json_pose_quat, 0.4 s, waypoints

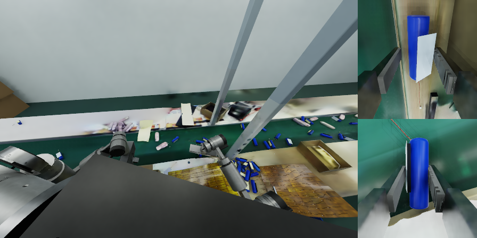R 513 -53 5, 37 0 -93, 3 -100 1, 23. L 279 366 31, -15 7 -99, -93 -35 12, 35. Base. Head 14 46. Camera 142 17 716, 67 18 -72, 25 -97 0
{"right": {"position": [0.513, -0.053, 0.005], "rotation": [0.004, 0.982, 0.014, 0.189], "gripper": 0.023}, "left": {"position": [0.279, 0.366, 0.031], "rotation": [0.014, 0.818, -0.569, -0.081], "gripper": 0.035}, "base": [0.000, 0.000, 0.000], "head": [0.249, 0.799]}

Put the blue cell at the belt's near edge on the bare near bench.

{"right": {"position": [0.507, -0.052, 0.053], "rotation": [0.004, 0.982, 0.014, 0.188], "gripper": 0.000}, "head": [0.250, 0.798]}
